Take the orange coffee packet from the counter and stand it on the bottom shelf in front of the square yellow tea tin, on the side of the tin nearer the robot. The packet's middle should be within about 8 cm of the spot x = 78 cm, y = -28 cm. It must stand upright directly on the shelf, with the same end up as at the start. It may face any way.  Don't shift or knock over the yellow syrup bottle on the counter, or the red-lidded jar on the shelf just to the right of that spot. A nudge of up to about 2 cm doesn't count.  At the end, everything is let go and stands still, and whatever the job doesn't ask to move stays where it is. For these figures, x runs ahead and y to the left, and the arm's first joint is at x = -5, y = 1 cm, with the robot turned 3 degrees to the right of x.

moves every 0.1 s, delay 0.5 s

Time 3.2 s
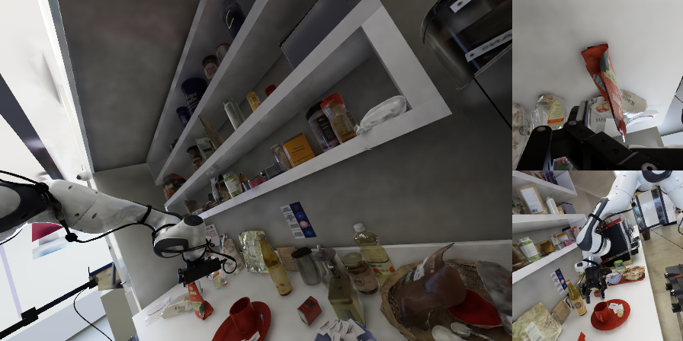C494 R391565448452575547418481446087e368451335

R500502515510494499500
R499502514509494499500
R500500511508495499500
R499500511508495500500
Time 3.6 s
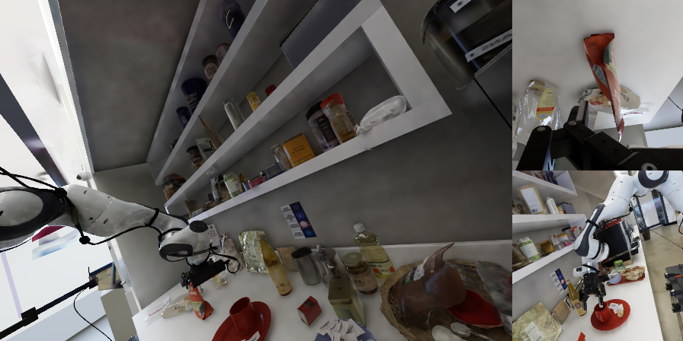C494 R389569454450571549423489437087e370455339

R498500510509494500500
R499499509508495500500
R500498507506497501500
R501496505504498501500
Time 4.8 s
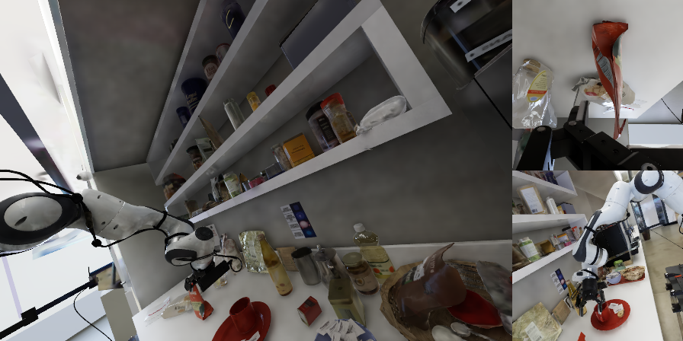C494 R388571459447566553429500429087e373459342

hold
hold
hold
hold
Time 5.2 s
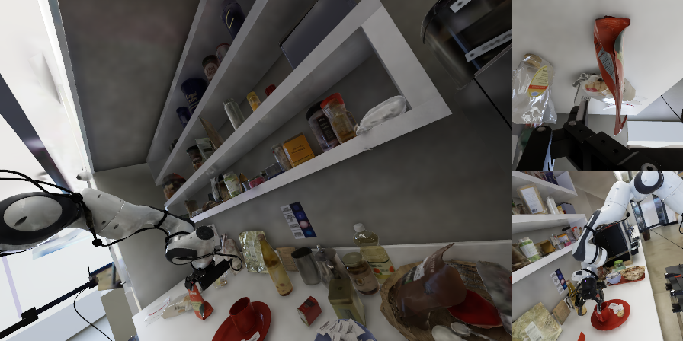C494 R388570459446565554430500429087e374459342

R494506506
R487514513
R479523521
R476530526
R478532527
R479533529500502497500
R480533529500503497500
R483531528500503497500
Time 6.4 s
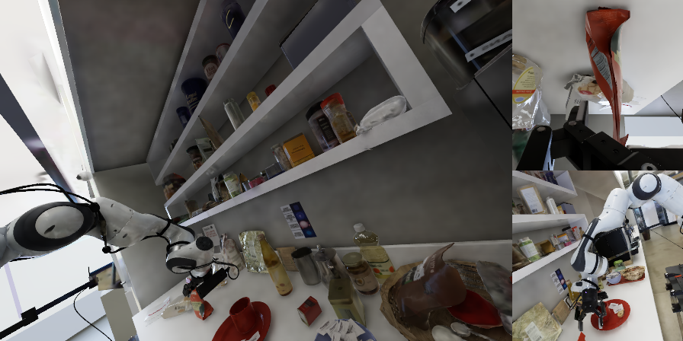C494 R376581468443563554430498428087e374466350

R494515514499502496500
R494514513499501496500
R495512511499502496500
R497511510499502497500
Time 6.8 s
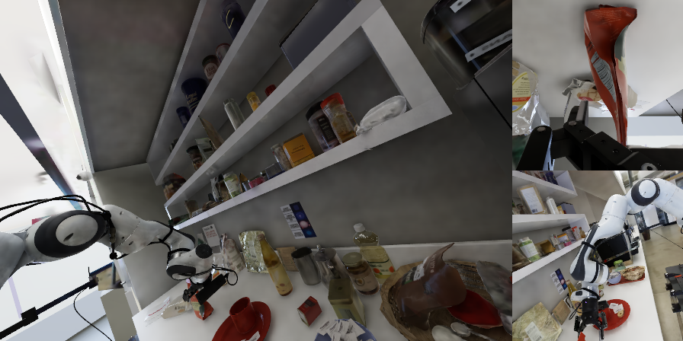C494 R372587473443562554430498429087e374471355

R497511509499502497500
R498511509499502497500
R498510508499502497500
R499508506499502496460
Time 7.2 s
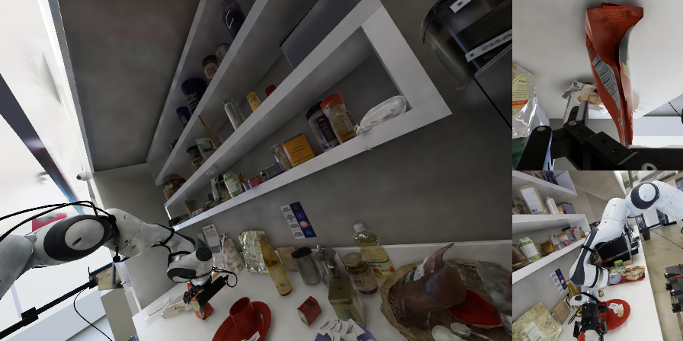C494 R369590476443562554430498428087e374474357

R500506505499502496460
R501505504499502496460
R501504503499502497460
R501504503499502497460
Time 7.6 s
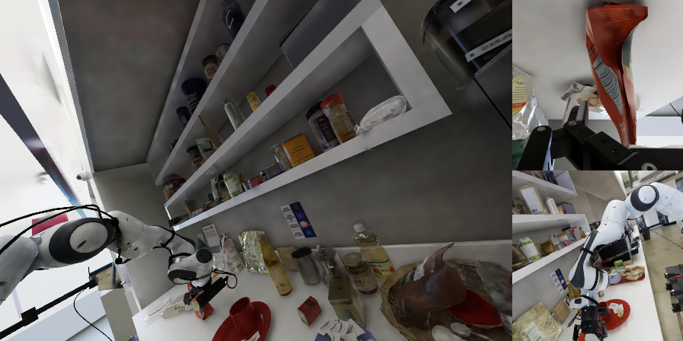C494 R368591478443562554430498428087e374476358

R500504502499502497460
R500503501499501498460
R500502500499501499463
R501501499499501500472
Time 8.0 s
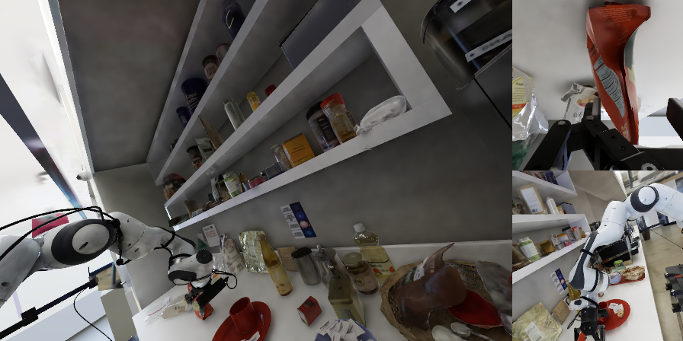C494 R368592479444563554430499428056e374477359

R502500499499501500480
R502501498499501500483
R502501498499500500483
R501501498499500500483
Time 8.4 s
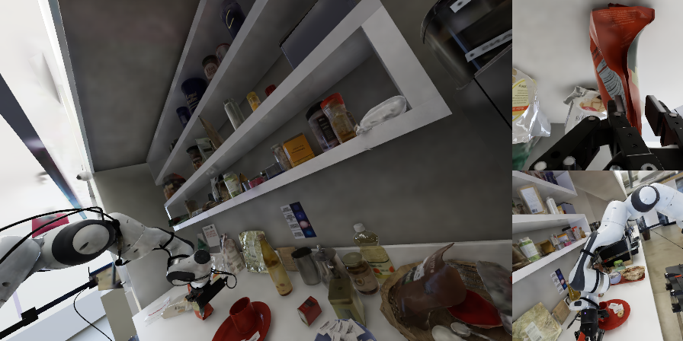C494 R367593479446564554429501429019e373477359

R501501498
R501501498
R500501498
R500501498
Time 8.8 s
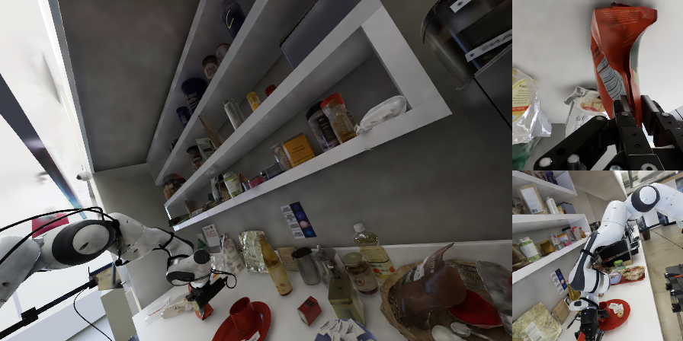C494 R368593480446564555429500430016e373477359

R500501498
R500501498
R500501498
R500501498
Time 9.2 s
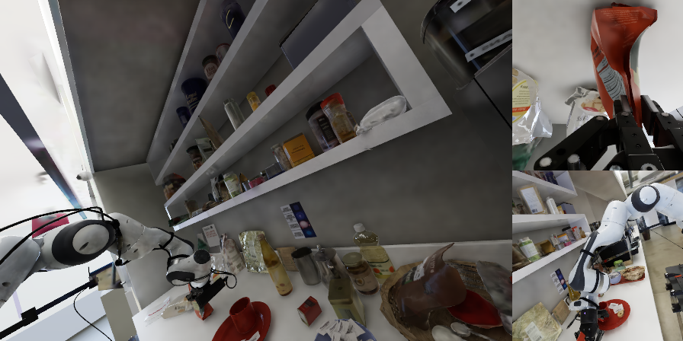C494 R368593480446564555429500430015e372477359

R500500498
R500500498
R500500498
R500500498
R500493497500501500490
R500486497
R500473495500504500490
R500460493501506500490
R502442489502509500490
R505430485503511500490
R511421478504514500490
R516418470504515500490
R521420463504516500490
R524423458503516500490
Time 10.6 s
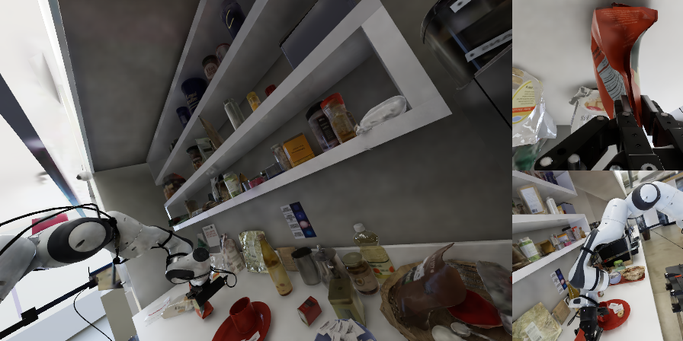C494 R370588479449565556426499433015e371472356

R527428455503516500490
R528431454503516500490
R530434453504517500490
R531437453504517500490
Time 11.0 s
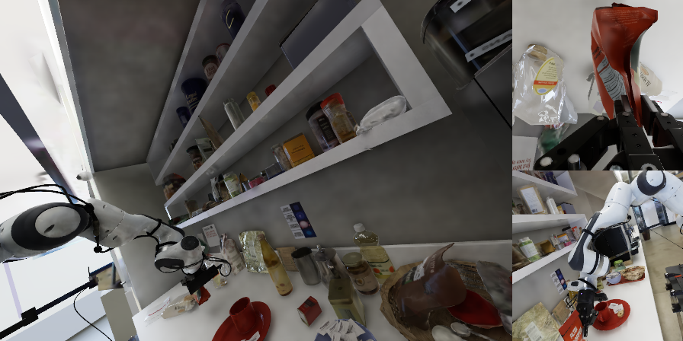C494 R376568474457564564417501444015e367460346

R533439452504517499490
R534441452504516499490
R535443452504516499490
R536445452504516499490
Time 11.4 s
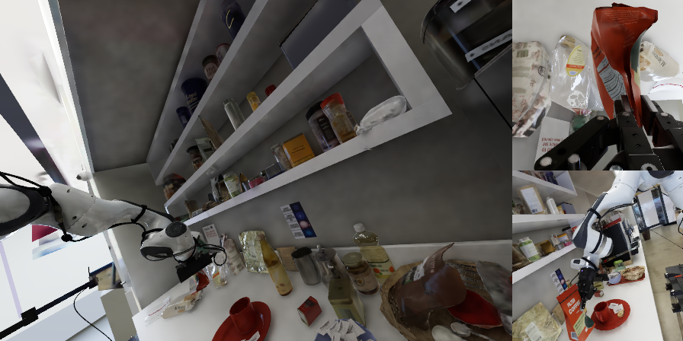C494 R387550463468563571409502458015e362448331

R537447452503516499490
R538449452503516498490
R539451452502515498490
R539452452502515498490
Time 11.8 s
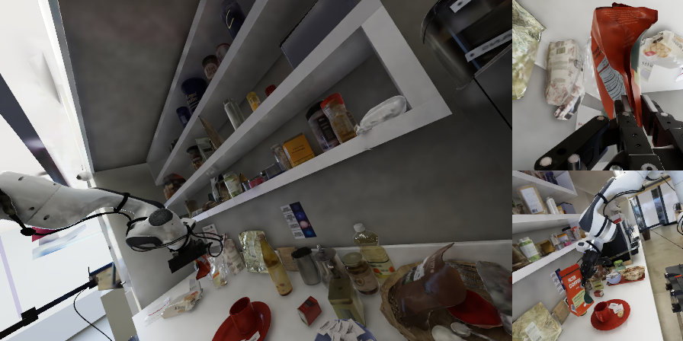C494 R400534450480561576404502474015e356441317

R535458457502514498490
R530463463502512497490
R527467467502511497490
R517476478501507497490
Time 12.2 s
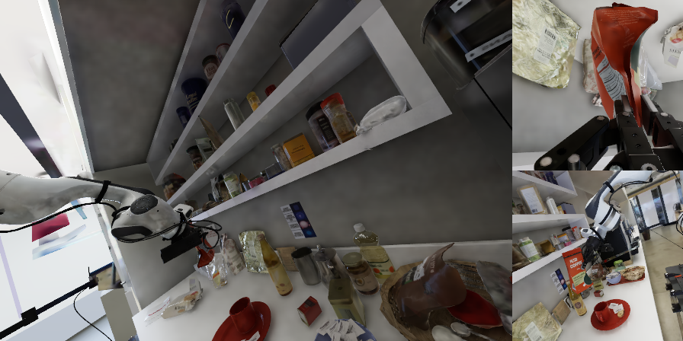C494 R415520436494559580400502491015e350438305

R518477479501507497490
R521476478501508497490
R526473474501509497490
R520476479501507497490
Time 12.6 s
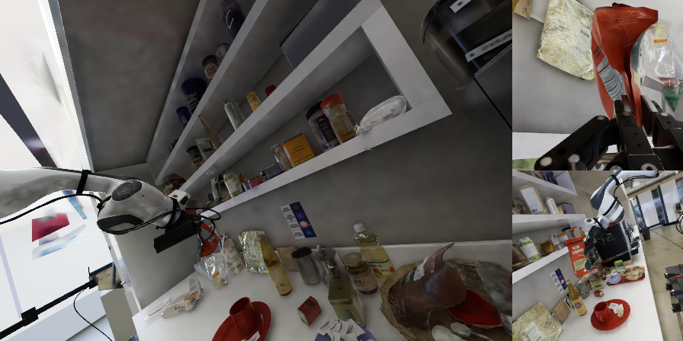C494 R427510424505558581400502504015e345437297

R521475479501508497490
R522474478501508497490
R527473475501509497490
R521476481501507497490
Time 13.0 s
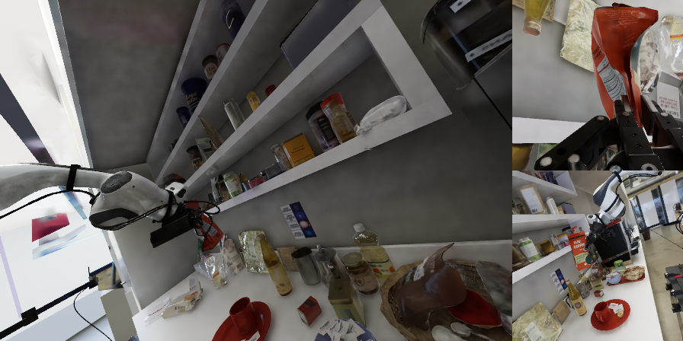C494 R434505417511558581401502513015e342437293

R523475481502508496490
R525473480502508496490
R530471477501509496490
R524474483501507497490
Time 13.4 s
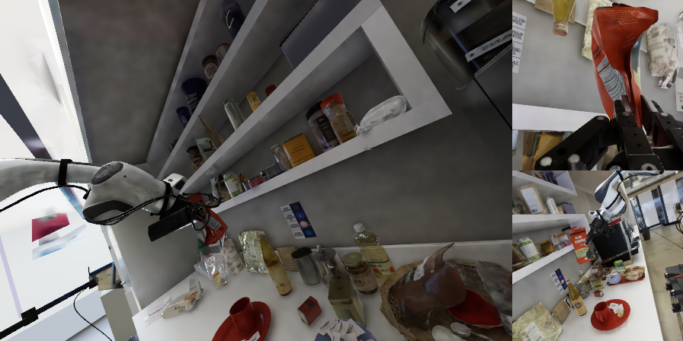C494 R442500410518557580402501521014e341437291

R526473483501508497490
R528473482501508497490
R532471479501510496490
R526475484501507496490
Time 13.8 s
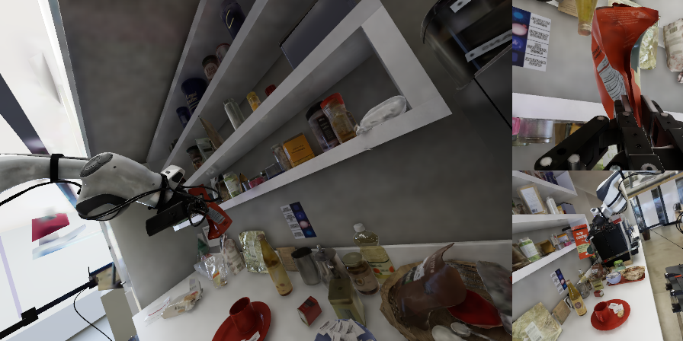C494 R450496403525556579404501529014e339437289

R527475484502508496490
R529474483502509496490
R534472480501510496490
R528476486501507497490
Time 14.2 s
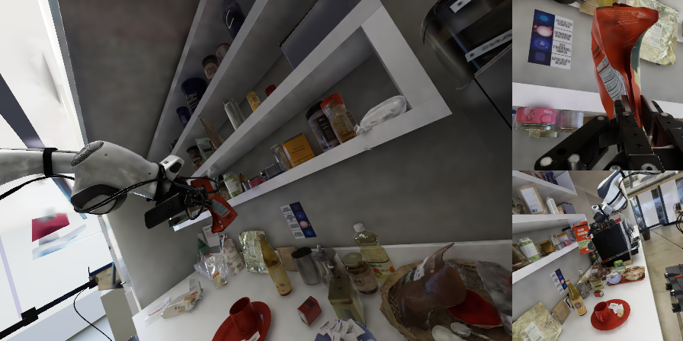C494 R458491395532556576407501538014e339437289

R530476485501508497490
R534477485501509497490
R539476482500510497490
R533480488500508497490
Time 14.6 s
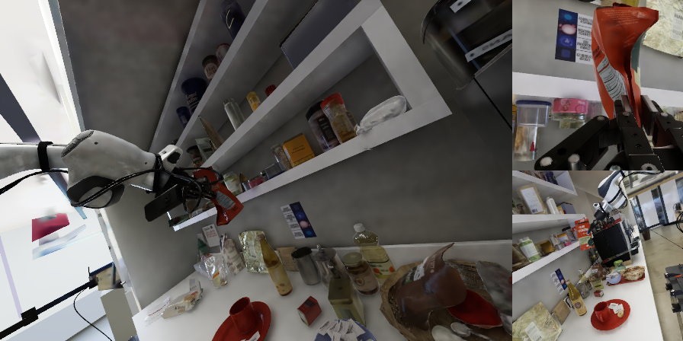C494 R466486388539555574411501546014e339437289

R535480488500509497490
R538480487500510497490
R543478483500511496490
R536481489500508496490
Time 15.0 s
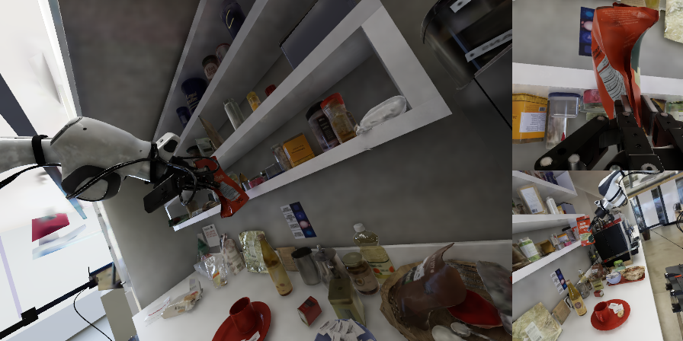C494 R474482381546554571416500554014e339437289

R538482489500509497490
R540482488501510497490
R544481485501512497490
R537483490500509497490
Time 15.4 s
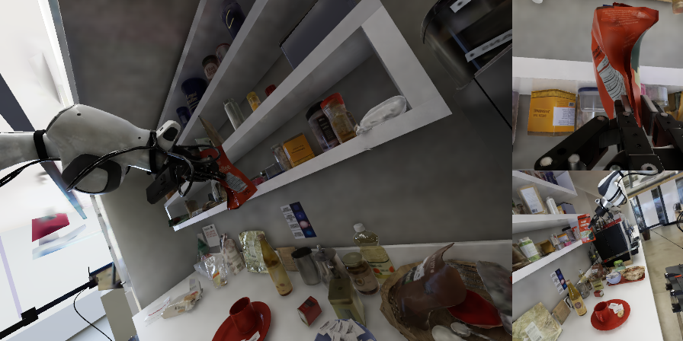C494 R483478374552553566422500562014e341437291

R536484492500508497490
R533485495500508496490
R532485496501508496490
R529487497500507496490
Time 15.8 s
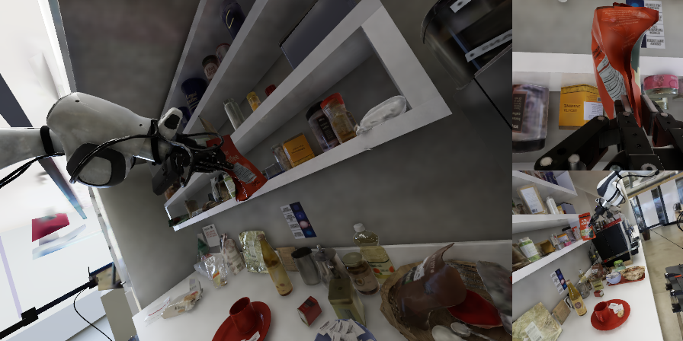C494 R492475368559553561428499570014e345437293

R523488500500505497490
R521488501500504497490
R518488502500504497490
R518488503500504496490
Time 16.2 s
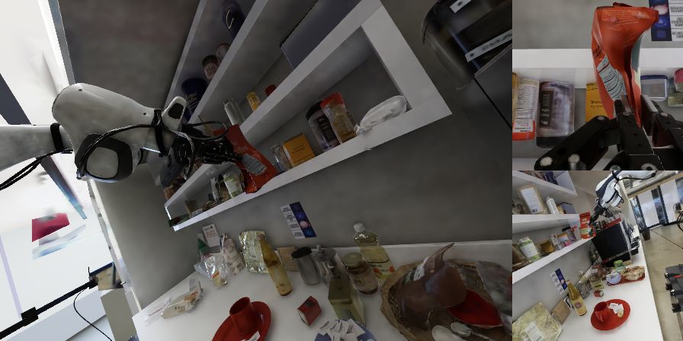C494 R500474364564552556435499576014e349437295

R517489503500503496490
R517490504500503497490
R517490503500503497490
R514489504500502497490
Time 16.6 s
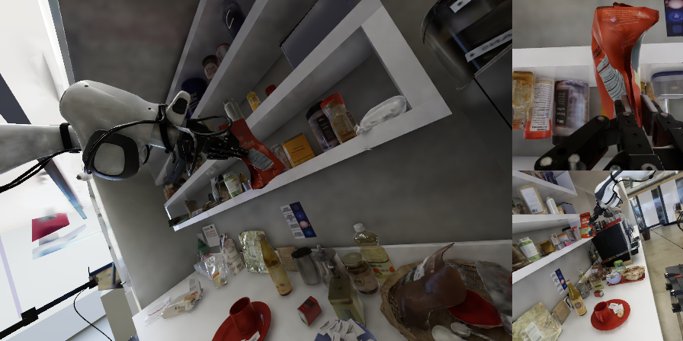C494 R505473361567552553439498579014e352437296

R511489506500501496490
R509489507500501496490
R507490507499501496490
R507490508499500497490
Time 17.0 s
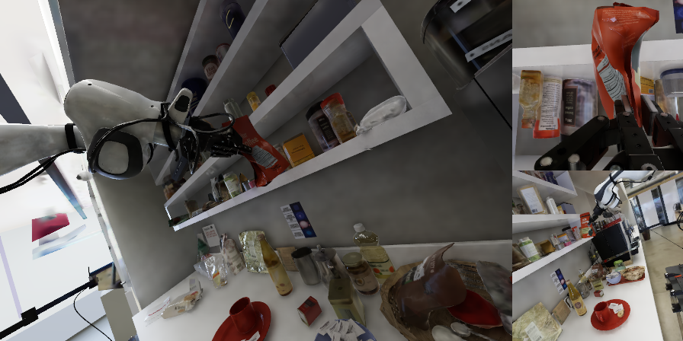C494 R508473360569552551441498581014e353437297

R506490508499500497490
R506492507
R505495504
R503498501
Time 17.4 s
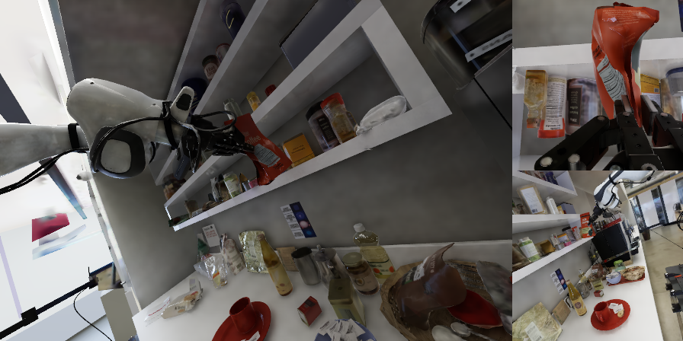C494 R509473360569552550442498582014e354437297

hold
hold
hold
hold
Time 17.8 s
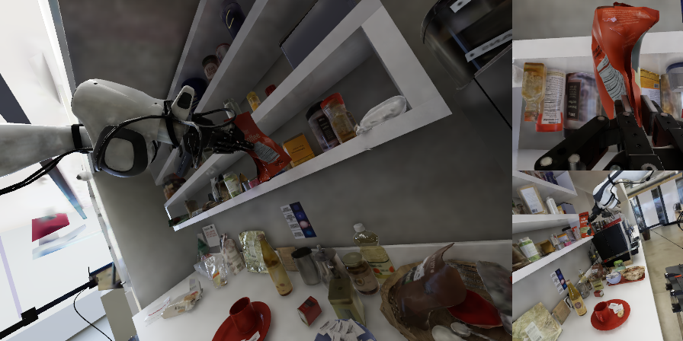C494 R510471362571550550442500582014e355437298

hold
hold
hold
hold
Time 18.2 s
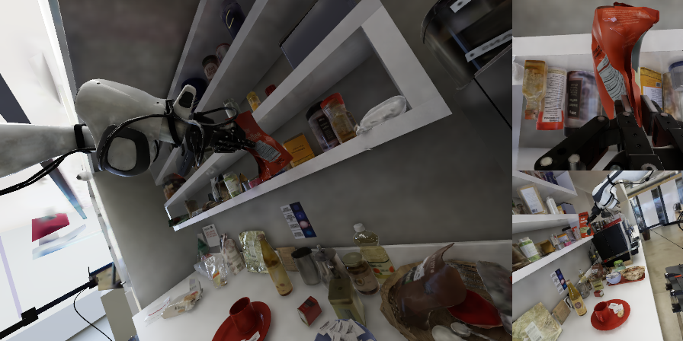C494 R511470362571550549443500582014e356438299

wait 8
R506500504498495498490
R513500508496491497490
R520501513496491497490
R526501517498493498490
R529503520499495499490
R529505521500496500490
R526507518499497501490
R522507515499497502490
R518506512498498503490
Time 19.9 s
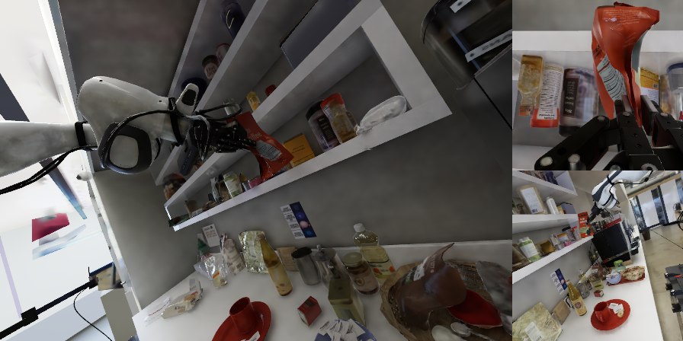C494 R513470363570550551439505579014e358438300

R516504510497498504490
R514501509497498505490
R514499509497499506490
R515498510497499507490
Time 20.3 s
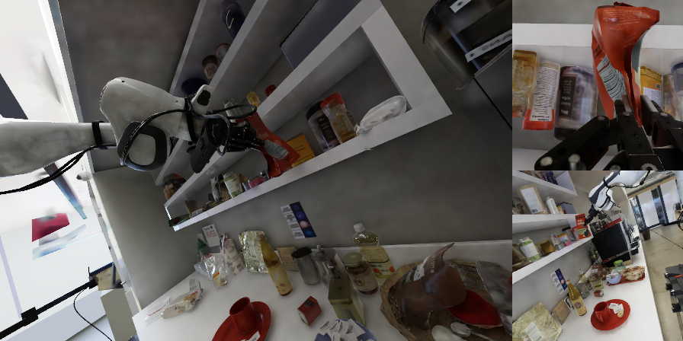C494 R519472367569551552438505578014e364439302

R517498511496499507490
R521497513496499506490
R524497515497499506490
R528498518497499505490
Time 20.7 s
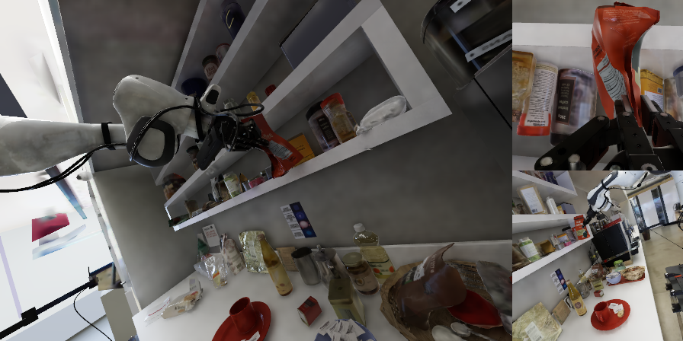C494 R521472369567555551437505577014e367441304

R531499520498499504490
R533500522498499503490
R533500522
R529500520
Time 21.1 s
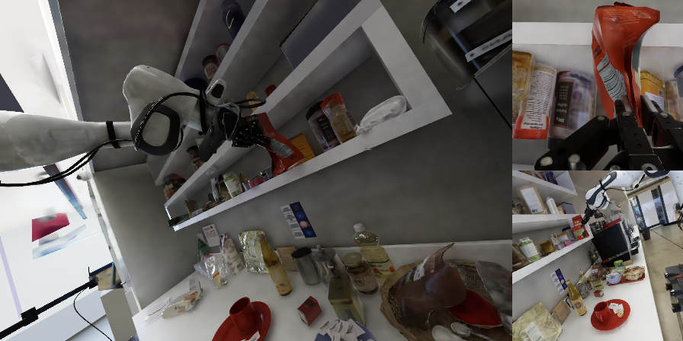C494 R524470371563560549437504577014e372442306

R526501518
R523501515
R519501514
R517501512
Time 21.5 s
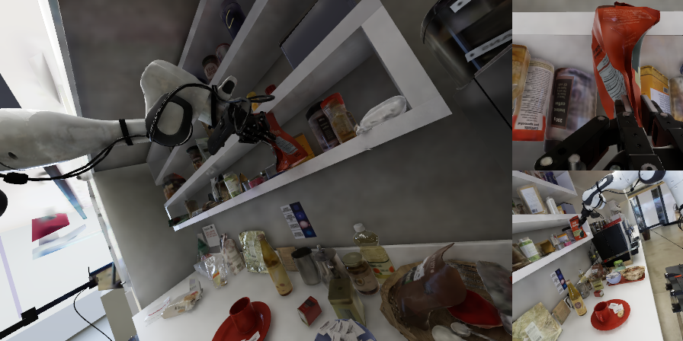C494 R530470375561563548436503577014e379446309

R515501511
R512501510
R512502509
R512502510
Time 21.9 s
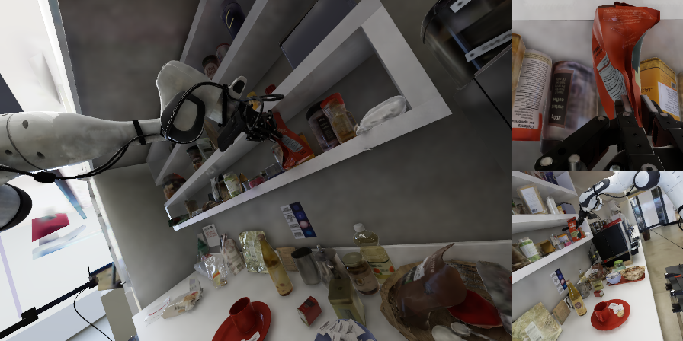C494 R536470379561563548436503577014e385450312

R510502509498499501490
R508502507
R506503506
R505503505
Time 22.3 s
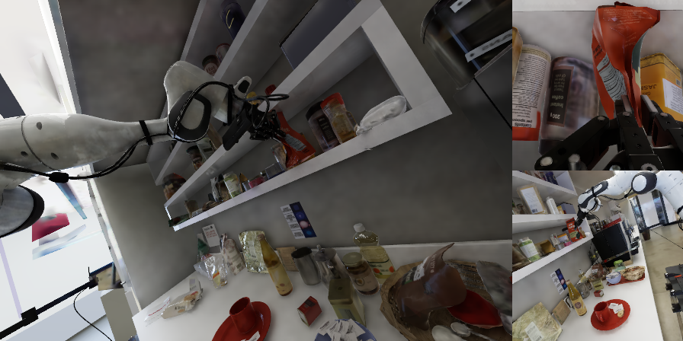C494 R538470381561563548436503577014e388452314

R504503505
R503503505
R503503504
R502502503
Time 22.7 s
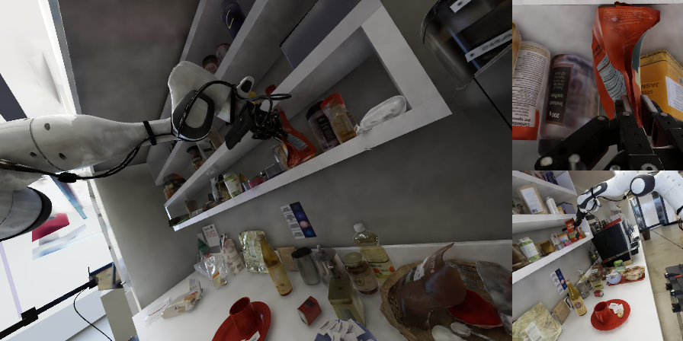C494 R540470382561563548436504577014e390454315

R502502501
R501501500
hold
hold
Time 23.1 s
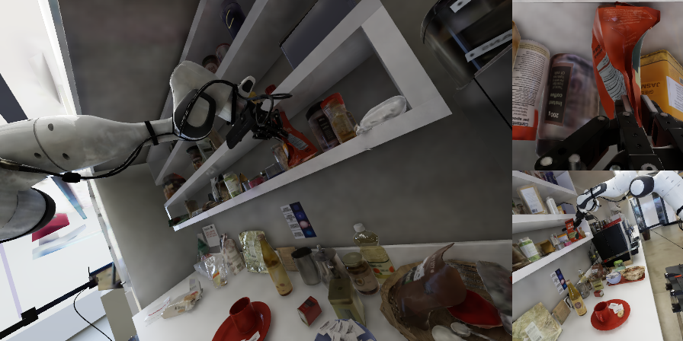C494 R541470382560564547436504577014e391455315

hold
hold
hold
hold
